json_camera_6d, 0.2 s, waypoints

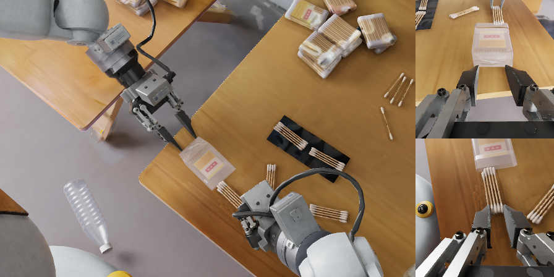R 66 122 985, -35 -16 92, 82 -53 22, 19. L -42 3 1045, 62 76 21, -71 65 -27, 37. Camera 974, 0 -38 -92
{"right": {"position": [0.066, 0.122, 0.985], "rotation": [-0.451, -0.834, -0.319, 0.820, -0.528, 0.220], "gripper": 0.019}, "left": {"position": [-0.042, 0.003, 1.045], "rotation": [0.343, -0.014, -0.939, -0.708, 0.653, -0.269], "gripper": 0.037}}

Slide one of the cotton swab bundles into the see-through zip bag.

{"right": {"position": [0.054, 0.114, 0.989], "rotation": [-0.449, -0.834, -0.321, 0.819, -0.528, 0.224], "gripper": 0.014}, "left": {"position": [-0.042, 0.003, 1.045], "rotation": [0.345, -0.014, -0.939, -0.708, 0.652, -0.270], "gripper": 0.036}}
